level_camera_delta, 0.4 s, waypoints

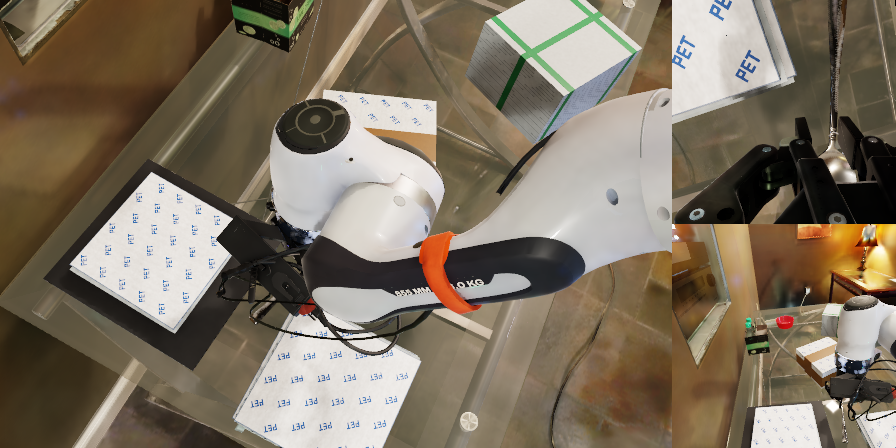R 9 778 315, 1 100 -2, -71 2 70, 27. Camera 801, 5 89 45, 100 -6 0

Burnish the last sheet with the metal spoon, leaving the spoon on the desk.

R494509506502501501501
